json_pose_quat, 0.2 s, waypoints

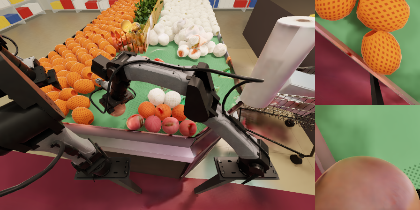R 231 245 70, 6 38 -92, 80 -57 -19, 80. L 211 471 193, 25 14 -96, 50 -87 1, 94. Camera -121 36 511, 63 4 -78, 1 -100 -4
{"right": {"position": [0.231, 0.245, 0.070], "rotation": [0.160, -0.879, -0.434, -0.111], "gripper": 0.080}, "left": {"position": [0.211, 0.471, 0.193], "rotation": [0.034, -0.956, -0.255, -0.141], "gripper": 0.094}}

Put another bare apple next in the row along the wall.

{"right": {"position": [0.223, 0.254, 0.074], "rotation": [0.182, -0.872, -0.442, -0.109], "gripper": 0.076}, "left": {"position": [0.211, 0.470, 0.193]}}
